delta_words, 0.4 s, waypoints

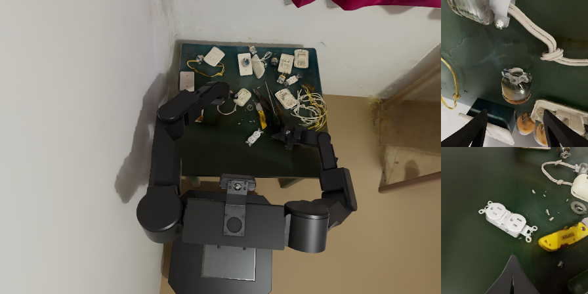R 270 1123 402, -78 57 26, 23 -14 96, 0. L -29 1133 625, -32 87 37, -12 35 -93, 57. Camera 1195, 1 96 30, 100 -1 0

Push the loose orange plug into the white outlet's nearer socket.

R right 0 L left 2 down 30 away 14 ccw 2 tipleft 1 close 1
